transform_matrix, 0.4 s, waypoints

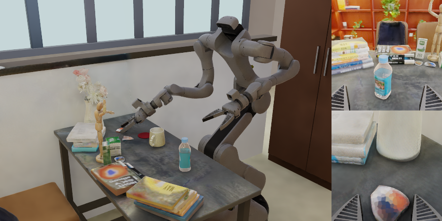R 559 -319 18, 69 -39 -61, -50 -87 -1, 85. L 340 268 199, 93 1 -37, 2 -100 0, 119. Camera 1450 1490 868, -52 -78 -34, -83 56 0
right matrix: 0.528 -0.501 0.686 0.559 -0.313 -0.865 -0.392 -0.319 0.790 -0.008 -0.613 0.018; gripper: 0.085
left matrix: 0.367 0.015 0.930 0.340 0.009 -1.000 0.013 0.268 0.930 0.004 -0.367 0.199; gripper: 0.119

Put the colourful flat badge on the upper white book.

right matrix: 0.529 -0.502 0.684 0.560 -0.309 -0.865 -0.396 -0.320 0.790 -0.002 -0.612 0.017; gripper: 0.086
